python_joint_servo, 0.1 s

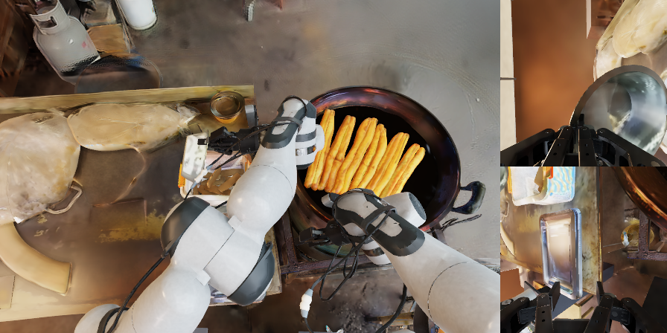R joints 23 -19 -32 -164 38 132 -42, 313 -159 172, -6 62 -79, 7 -78 -62, 56. L joints -50 44 20 -85 51 72 -41, 570 155 305, -2 99 -10, 0 -10 -99, 5. Camera 69 -6 1148, 45 2 -89, 3 -100 0
right.servo_j([0.407, -0.326, -0.555, -2.867, 0.670, 2.302, -0.732])
right.gripper.move(0.056)
left.servo_j([-0.878, 0.775, 0.351, -1.485, 0.898, 1.259, -0.723])
left.gripper.move(0.005)

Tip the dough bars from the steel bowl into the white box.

left.servo_j([-0.876, 0.769, 0.351, -1.494, 0.898, 1.269, -0.721])
left.gripper.move(0.000)
